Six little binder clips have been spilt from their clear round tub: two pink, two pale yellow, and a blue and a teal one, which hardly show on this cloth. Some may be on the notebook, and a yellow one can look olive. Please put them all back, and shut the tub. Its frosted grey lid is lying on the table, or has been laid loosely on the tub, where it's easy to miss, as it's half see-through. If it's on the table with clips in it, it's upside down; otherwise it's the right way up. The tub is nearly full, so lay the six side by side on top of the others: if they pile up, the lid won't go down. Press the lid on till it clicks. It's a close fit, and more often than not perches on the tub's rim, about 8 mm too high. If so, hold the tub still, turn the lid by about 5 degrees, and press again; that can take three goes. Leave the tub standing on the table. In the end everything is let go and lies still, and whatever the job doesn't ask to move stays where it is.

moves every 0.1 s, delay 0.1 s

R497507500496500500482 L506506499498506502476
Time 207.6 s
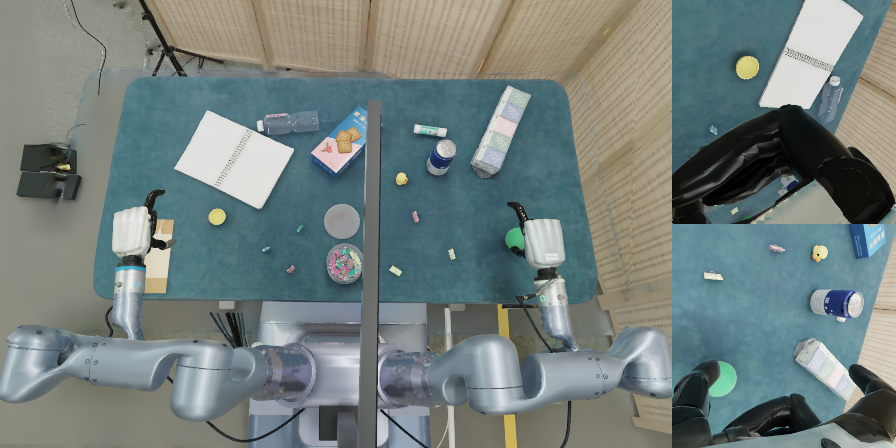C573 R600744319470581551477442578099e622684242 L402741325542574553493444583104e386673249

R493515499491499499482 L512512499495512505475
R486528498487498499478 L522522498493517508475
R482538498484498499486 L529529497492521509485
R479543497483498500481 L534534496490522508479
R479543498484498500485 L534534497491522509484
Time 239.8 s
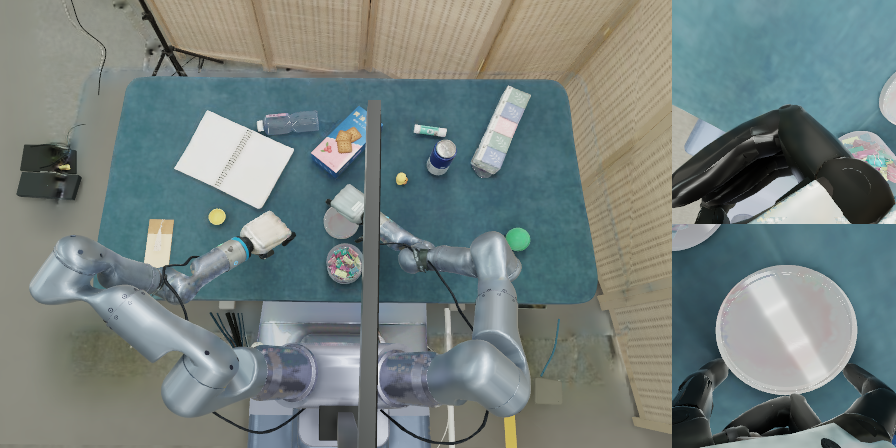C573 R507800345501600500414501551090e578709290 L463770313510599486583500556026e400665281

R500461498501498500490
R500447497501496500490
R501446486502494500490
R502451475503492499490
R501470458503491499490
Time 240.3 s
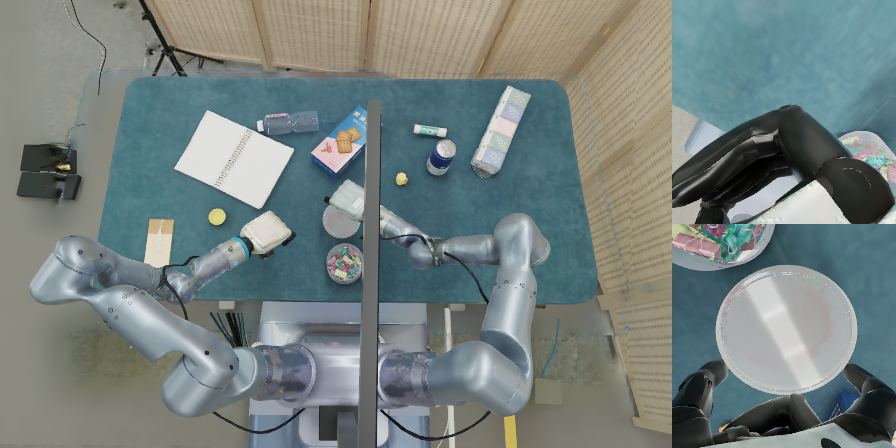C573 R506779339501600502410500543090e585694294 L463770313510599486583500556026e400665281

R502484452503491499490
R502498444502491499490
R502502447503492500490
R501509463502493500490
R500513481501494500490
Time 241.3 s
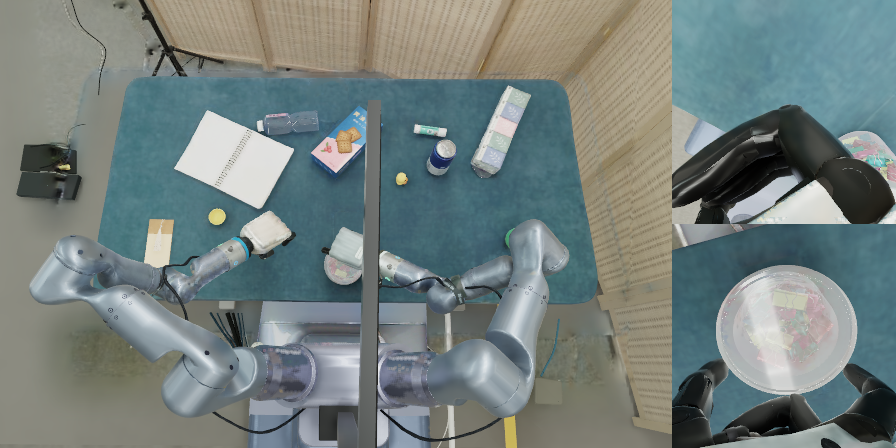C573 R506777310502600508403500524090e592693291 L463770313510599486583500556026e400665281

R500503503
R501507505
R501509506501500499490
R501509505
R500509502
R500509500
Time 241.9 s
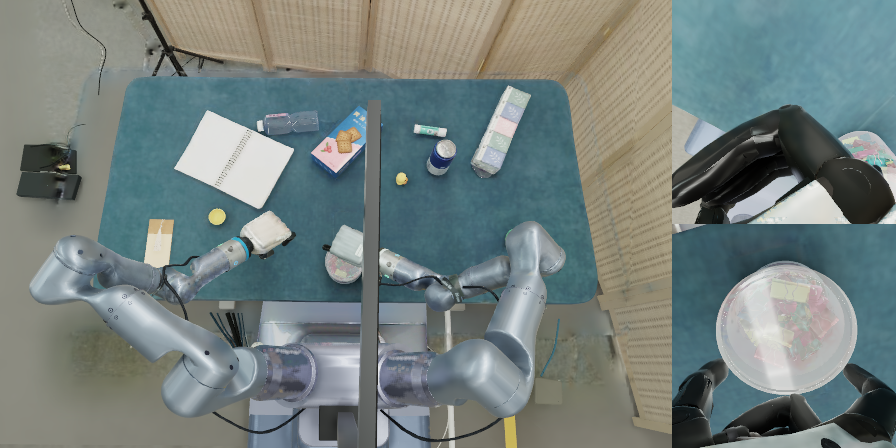C573 R507781313503600510403500524090e591695291 L463770313510599486583500556026e400665281

R501506502
R501502505
R501501504498500501490
R501502503495500501490
R501503503494499501490
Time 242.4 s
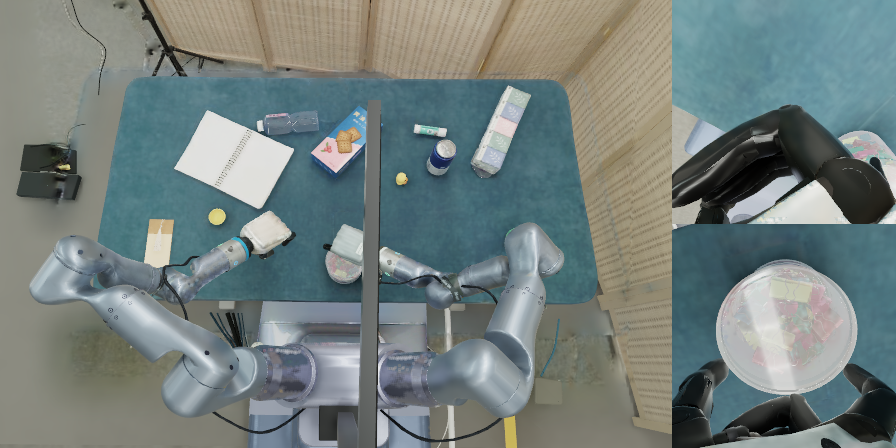C573 R507783314501600506403500524090e591696290 L463770313510599486583500556026e400665281

R501503503494499501490
R501503502
R500502501
hold
hold
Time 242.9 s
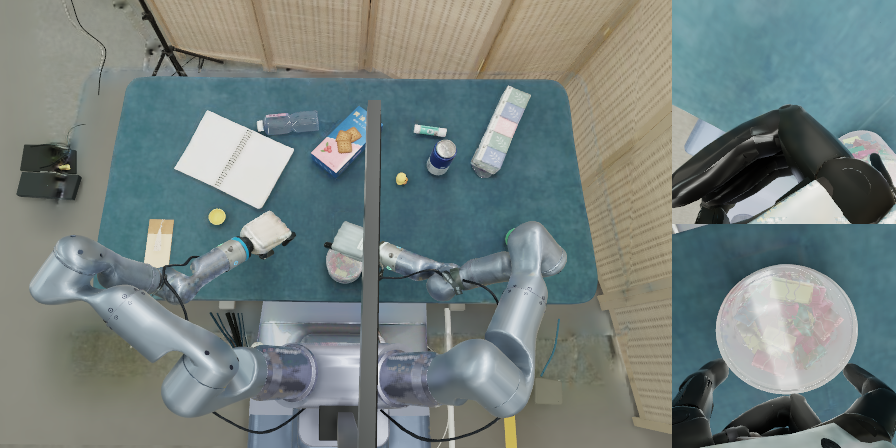C573 R507785314500600500403500524090e591695290 L463770313510599486583500556026e400665281

hold
hold
R500500500500500500514
R500499501500500500513
R500499501500500500509
R500499502
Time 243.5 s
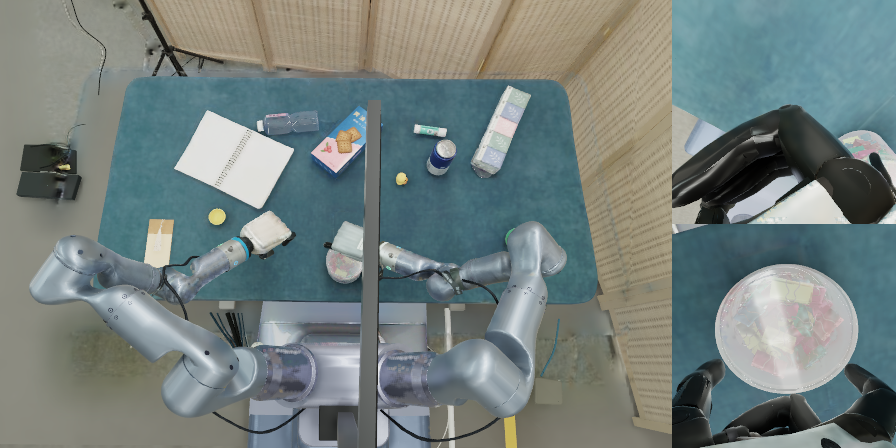C573 R507785314500600500403500524094e591694291 L463770313510599486583500556026e400665281

R501487504
R501476505
R498483500501500500460
R497495493500500500460
R496500487499500500460
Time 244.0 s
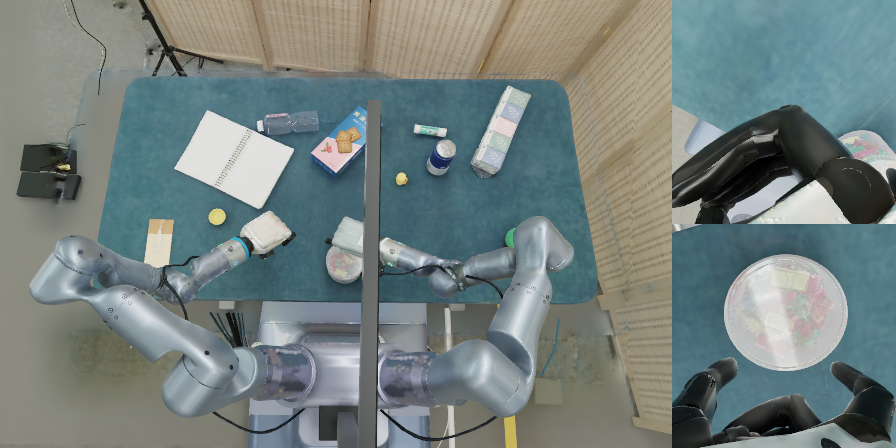C573 R507779315500600500403500524066e592690292 L463770313510599486583500556027e400665281

R496500487500500500460
R496501488499500501463
R497500490499500501485
R499503495
R499507497
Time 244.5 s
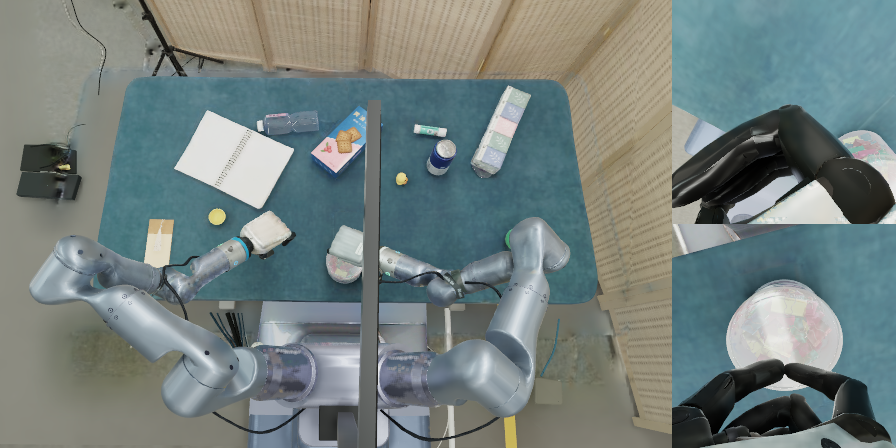C573 R506779310500600500403500523000e591692292 L463770313510599486583500556027e400665281

R500510500
R500510499
R500509499
R500509498
R500508499
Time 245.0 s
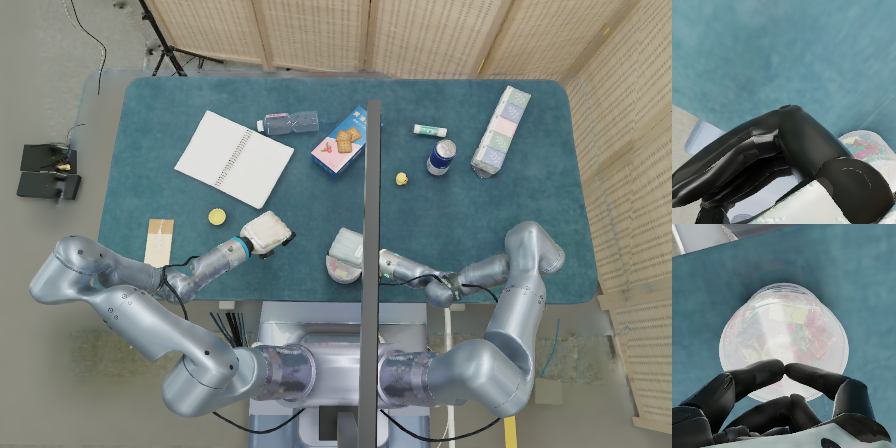C573 R506784310500600500403500524000e591696291 L463770313510599486583500556027e400665281

R500507498
R500506498
R500506498
R500503499
R501502499
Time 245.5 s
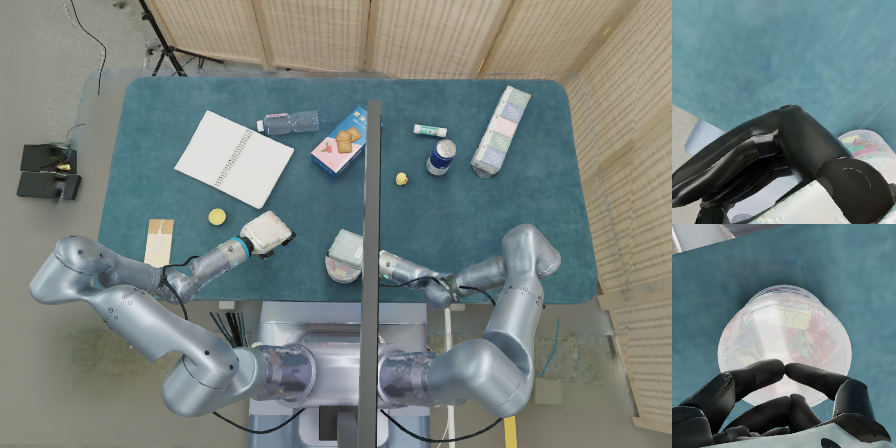C573 R505786310500600500403499524000e590698290 L463770313510599486583500556027e400665281

R501502499
R501502498
R501502498
R501502499
R501502499
R501502499
R501502499
R501502499
R501502499
R501502499
R501502499
R501495499
R501487499
R501481500500500500518
R500479502501500500518
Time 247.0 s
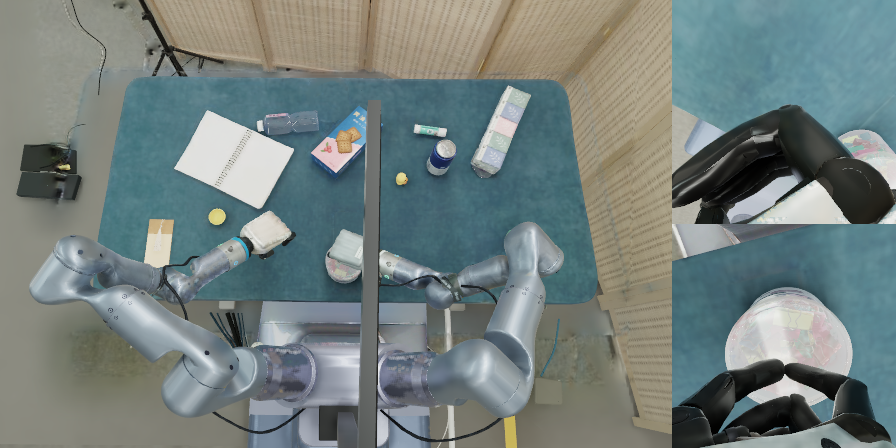C573 R506784309500600499403501524002e591695290 L463770313510599486583500556027e400665281

R516480505501500500526
R532479507501500500519
R542483509501500499525
R542486506501499500519
R543488507502499500525
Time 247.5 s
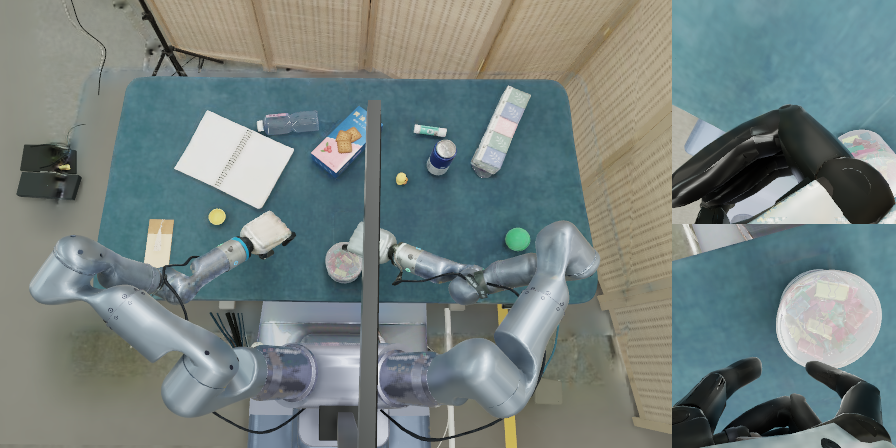C573 R519774311499600498403500524038e600683287 L463770313510599486583500556027e400665281

R544489508502499499519
R533491506502499499510
R522493505503499499500
R509495502
R503497501
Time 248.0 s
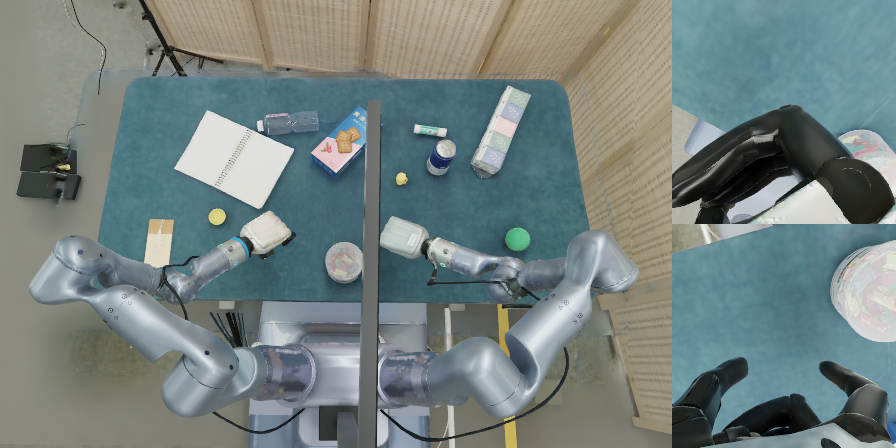C573 R535771313500600499403501524057e607673280 L463770313510599486583500556027e400665281

R499498500
R499498500
R499498500
R499498500
hold
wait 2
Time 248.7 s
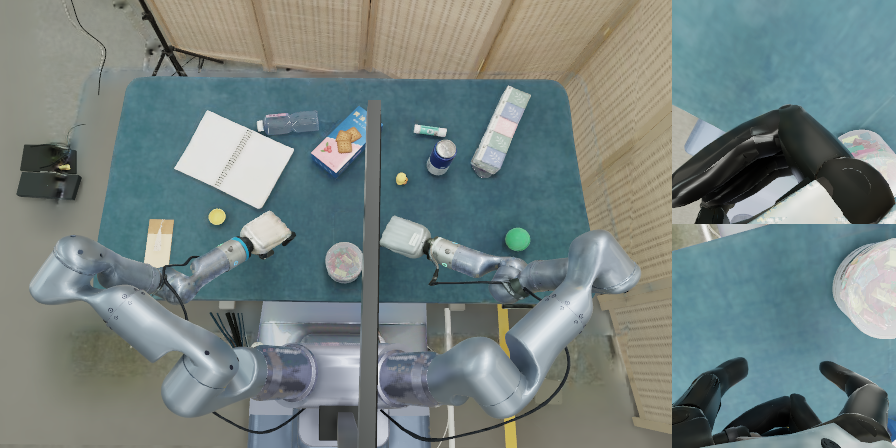C573 R536770313500600500403500524058e607673280 L463770313510599486583500556027e400665281

hold
hold
hold
hold
hold
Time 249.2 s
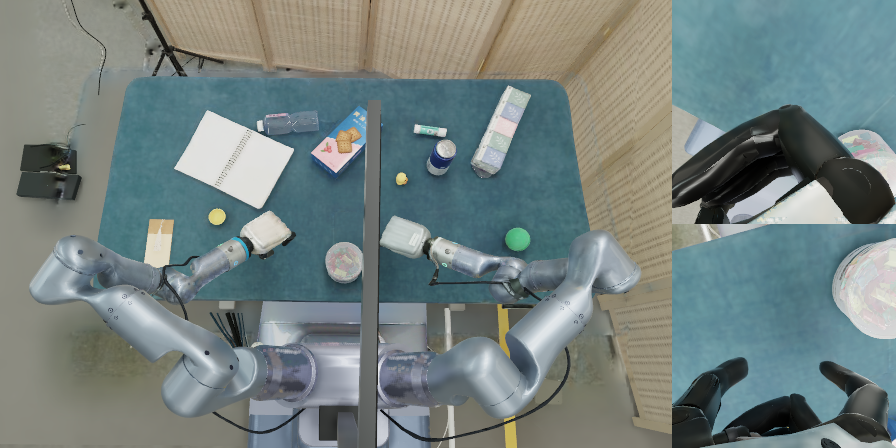C573 R536770313500600500403500524058e607673280 L463770313510599486583500556027e400665281

hold
hold
hold
hold
hold
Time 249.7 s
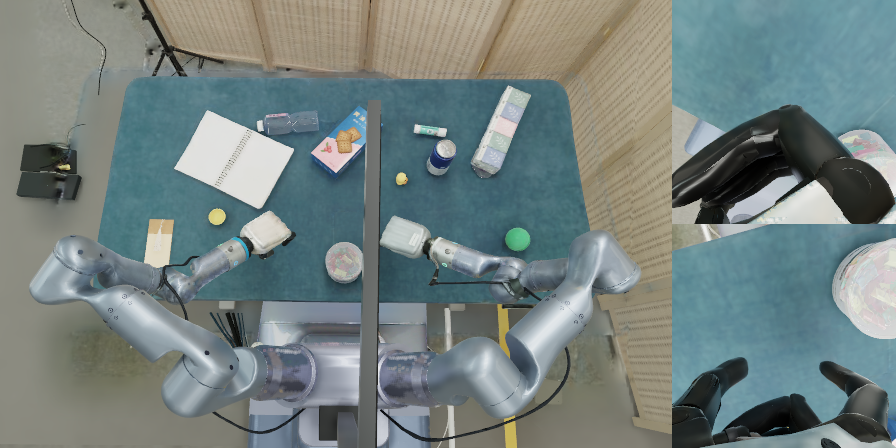C573 R536770313500600500403500524058e607673280 L463770313510599486583500556027e400665281

done
